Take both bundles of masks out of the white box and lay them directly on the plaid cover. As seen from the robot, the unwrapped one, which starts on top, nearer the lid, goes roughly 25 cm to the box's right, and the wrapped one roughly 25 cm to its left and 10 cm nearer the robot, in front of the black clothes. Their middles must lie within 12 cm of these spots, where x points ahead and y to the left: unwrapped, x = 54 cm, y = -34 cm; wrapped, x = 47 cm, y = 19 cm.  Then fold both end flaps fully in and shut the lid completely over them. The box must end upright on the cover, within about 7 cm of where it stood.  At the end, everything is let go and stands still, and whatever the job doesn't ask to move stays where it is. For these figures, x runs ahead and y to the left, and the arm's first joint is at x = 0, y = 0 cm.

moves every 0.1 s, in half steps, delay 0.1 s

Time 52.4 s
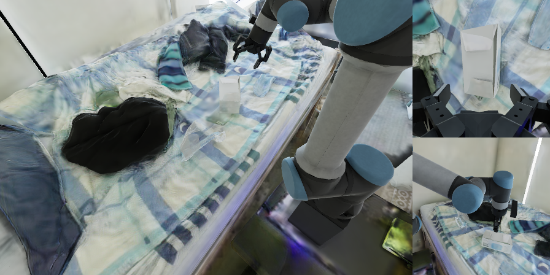C550 R538619450465594503593535493085

done
